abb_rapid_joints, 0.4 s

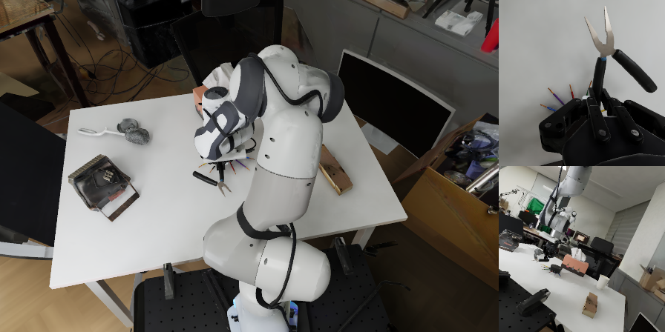R joints -25 35 31 -128 -37 155 30, 520 97 88, 0 2 -100, -9 100 2, 19. Camera -303 51 1146, 61 -4 -79, -7 -100 0
MoveAbsJ [-24.7,34.9,30.9,-127.8,-36.7,154.6,30.1], vmax, fine, tool0;
g_MoveTo 19.2;

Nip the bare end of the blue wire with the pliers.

MoveAbsJ [-22.4,28.9,22.4,-132.0,-24.7,157.3,64.0], vmax, fine, tool0;
g_MoveTo 0.4;
